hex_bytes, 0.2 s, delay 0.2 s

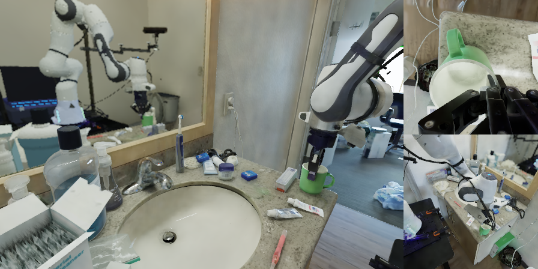R 372 339 594, 2 100 2, -58 3 -81, 5. Camera 409, 1 33 94, 100 -4 0

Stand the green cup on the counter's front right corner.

7F27EC7F48077F88029A3
